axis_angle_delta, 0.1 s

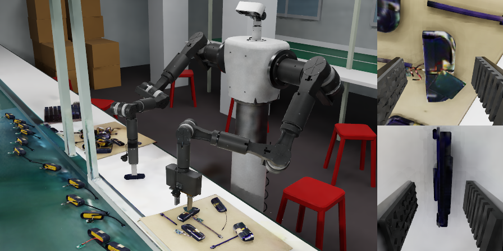R 599 -111 45, 0 0 -100, -45 -89 0, 37. L 596 287 66, 1 -1 -100, 28 -96 1, 53. Camera 1337 1414 872, -53 -78 -34, -83 56 0

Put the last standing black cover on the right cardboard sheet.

right position: -0.1 0.0 -1.1; rotation: 0.28 0.61 0.74 0.5; gripper: 3.7
left position: 0.0 0.0 0.0; gripper: 5.2
